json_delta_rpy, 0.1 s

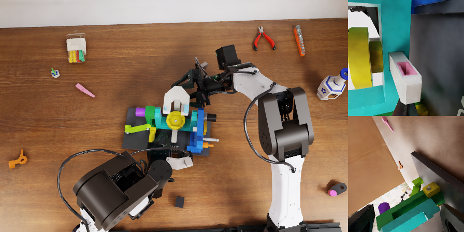R 428 -2 81, -9 95 -30, -38 -31 -87, 63. L 303 51 48, 93 -18 -31, -32 0 -95, 0. Camera 33 35 906, 36 -2 -93, -4 -100 1

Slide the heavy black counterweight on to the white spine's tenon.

{"right": {"grip": 0.68}, "left": {"position": {"x": -1.1, "y": 0.3, "z": 2.0}}}
